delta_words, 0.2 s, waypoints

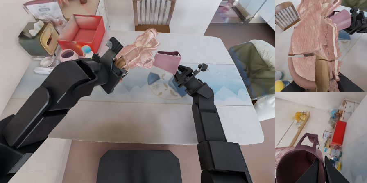R 161 405 365, -65 -20 73, 5 95 30, 10. L -48 316 266, 54 55 63, 68 16 -72, 29. Base. Camera 573, 1 86 50, 100 -1 0

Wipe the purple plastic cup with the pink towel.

R right 0 tipaway 0 close 10 L close 9 B500500500
